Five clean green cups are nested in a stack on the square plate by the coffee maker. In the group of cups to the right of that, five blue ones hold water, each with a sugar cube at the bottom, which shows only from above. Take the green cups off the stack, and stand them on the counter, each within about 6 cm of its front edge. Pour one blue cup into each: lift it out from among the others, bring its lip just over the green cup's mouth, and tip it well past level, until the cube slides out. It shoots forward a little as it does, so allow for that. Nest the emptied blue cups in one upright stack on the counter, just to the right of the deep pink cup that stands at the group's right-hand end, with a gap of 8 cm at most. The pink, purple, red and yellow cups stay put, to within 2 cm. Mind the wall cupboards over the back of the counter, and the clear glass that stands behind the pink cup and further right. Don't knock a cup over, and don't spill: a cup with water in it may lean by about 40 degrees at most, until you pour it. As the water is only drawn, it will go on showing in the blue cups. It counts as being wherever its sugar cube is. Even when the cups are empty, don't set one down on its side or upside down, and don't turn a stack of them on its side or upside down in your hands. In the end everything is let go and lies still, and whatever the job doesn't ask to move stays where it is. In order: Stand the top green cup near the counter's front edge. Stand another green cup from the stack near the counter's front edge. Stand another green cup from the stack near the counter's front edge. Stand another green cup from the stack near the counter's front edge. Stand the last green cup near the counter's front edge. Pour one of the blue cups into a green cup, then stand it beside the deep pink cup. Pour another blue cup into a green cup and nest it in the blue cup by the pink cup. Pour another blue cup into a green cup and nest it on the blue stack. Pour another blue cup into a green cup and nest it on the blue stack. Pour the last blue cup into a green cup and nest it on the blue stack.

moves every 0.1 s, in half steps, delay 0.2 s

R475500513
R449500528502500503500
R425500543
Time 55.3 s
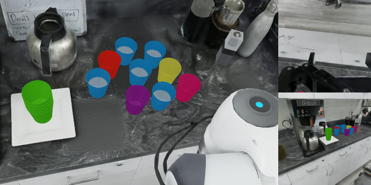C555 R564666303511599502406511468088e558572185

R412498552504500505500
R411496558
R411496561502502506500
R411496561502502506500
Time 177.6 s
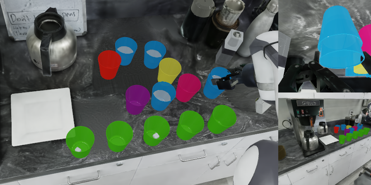C555 R600691399461579548423500437074e574589273

R508502504504510502490
R508498504504510502490
R508498504504510502490
R508498504504510502490
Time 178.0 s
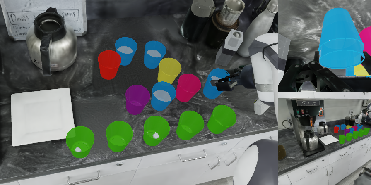C555 R600692399461579548423500437074e575589274

R506500501502508503490
R505502496502506503490
R502502496
R502500496
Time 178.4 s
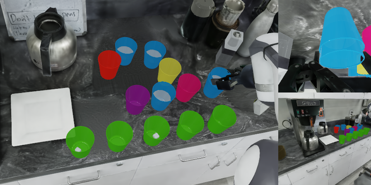C555 R601692400462578550421500439074e575589274

hold
R498498497
R498498497
R498498497
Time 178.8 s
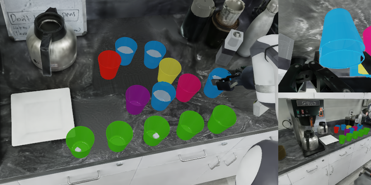C555 R602693399462577551420500440074e575589274

R498498497
R499496498
R499496498499500498514
R499496498500500500514
R499496498500500500514
R500498497499500498509
R494474495497496500500
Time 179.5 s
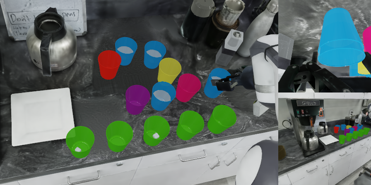C555 R602692399462577551420500440084e575589274

R490450493497494500500
R466444480497482500500
R442448468496472501500
R421468456493466500500
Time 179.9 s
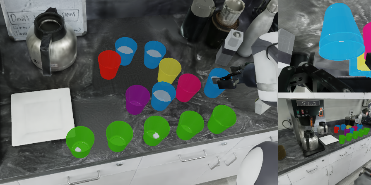C555 R601688400462576552421502439088e574588272

R412488451494462499500
R408504449493462498500
R408512449493460498500
R409512448495460496500
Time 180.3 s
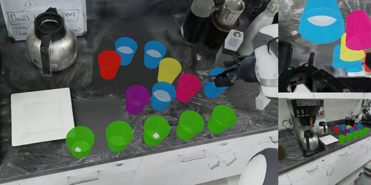C555 R591682396454576546431501428088e572584268

R412512448495460496500
R414510447495460496500
R414510447495460496500
R440508459496470498500
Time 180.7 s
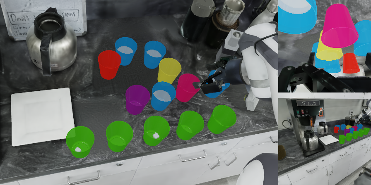C555 R577683390447577536445501416088e570582267

R448510464496472498500
R455514466496474498500
R458516466496476498500
R468512474496480498500
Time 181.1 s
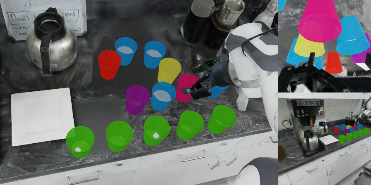C555 R566684385443577528458501409088e568580265

R473516477496484498500
R481518481496486498500
R484520482496488498500
R488520484496488498500
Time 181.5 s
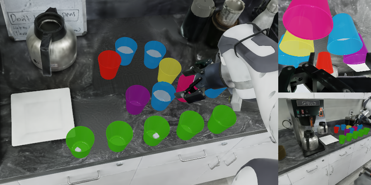C555 R561686382441578523466502406088e567580265

R488520487496490498500
R489520488496490498500
R490522490496490498500
R492522493496490498500
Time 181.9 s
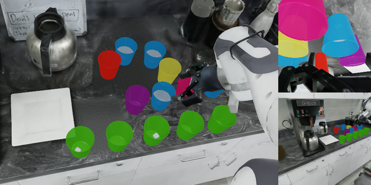C555 R558688380441578521469502405088e566580266

R496518495496492498500
R499514498496494498500
R503512500496496498500
R503512500
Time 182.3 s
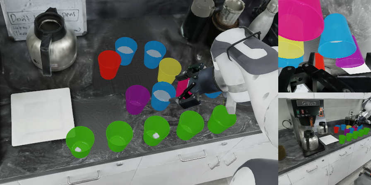C555 R557689379440578519471502404088e566580266

R503512500
R503512500
R502510503
R501508504
R502504506
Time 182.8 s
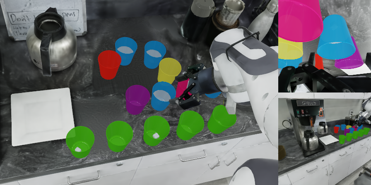C555 R557690378441578518472501404088e566580266

R503500508
R503498508
R502498506
R501498504
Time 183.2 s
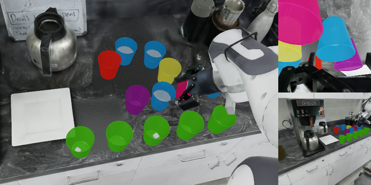C555 R557691378441579517473501404088e566581267

hold
hold
hold
hold
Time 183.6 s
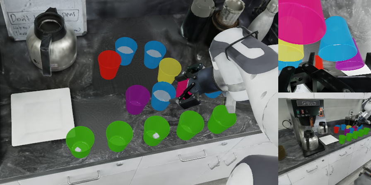C555 R557691379441579517473501404088e566581267

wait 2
R490512503
R480520507
R476524508
R476526511
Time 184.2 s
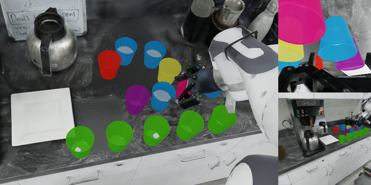C555 R557691379440579517473500404088e566581268

R481524514
R485520516
R486518518
R486516518
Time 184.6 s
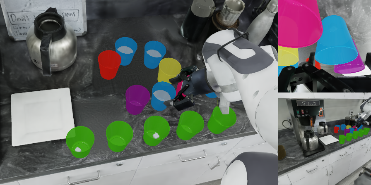C555 R553694379440579514475498403088e566582269

R484516519506504501500
R483514517506504501500
R486510518506504501500
R490506517506504501500
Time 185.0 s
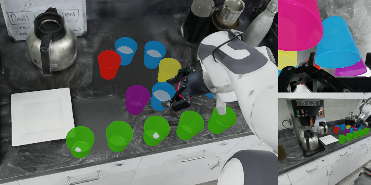C555 R551697379441579514475498403088e565583270

R493502515506504501500
R496500515506506501500
R496500515506506501500
R495500514506506501500
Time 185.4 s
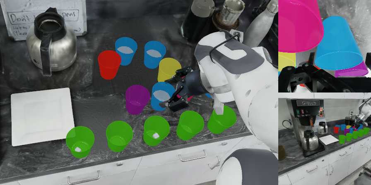C555 R550698380441579514475498403088e565584271

R496500511
R496502505
hold
R502502496
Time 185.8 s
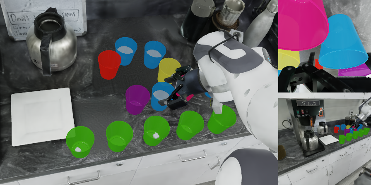C555 R550698382441579516473500404088e565584271

R504500495
R502500493
R501500494
R501498494
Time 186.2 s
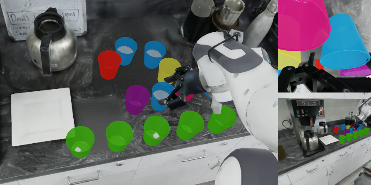C555 R550698382441579517472500404088e565584271

R499498496
R500498497
R500496497
R500496497500498500460
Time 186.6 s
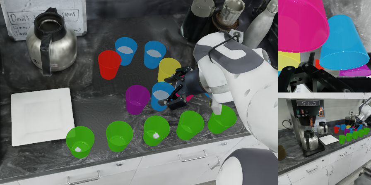C555 R550698382441579517472500404088e565584271

R500496497500498500460
R499496498500500500460
R498498497500500500460
R498502497498500501460
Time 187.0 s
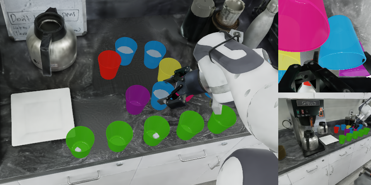C555 R550698382441579517473501404074e565584271

R498502497498500501460
R498502497498500501460
R498502497
R498502497
